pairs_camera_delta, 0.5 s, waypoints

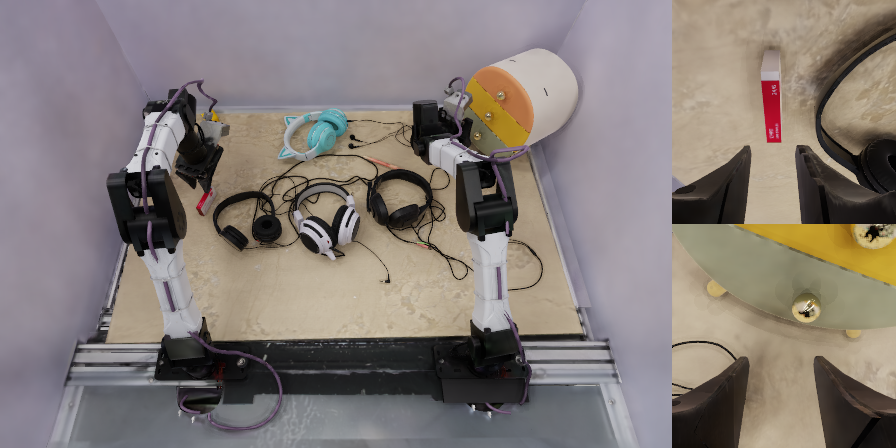R 348 -237 1132, 76 -34 56, 64 51 -57, 46. L -339 -99 1036, 4 37 93, 95 28 -16, 31. Camera 954, 0 -48 -88

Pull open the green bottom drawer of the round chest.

R: position x=+11 y=+0 z=-4 rotation rx=-0.2 ry=+1.3 rz=+1.0 grip=-1 | L: position x=+1 y=+1 z=-3 rotation rx=-1.3 ry=+0.1 rz=+0.9 grip=-1
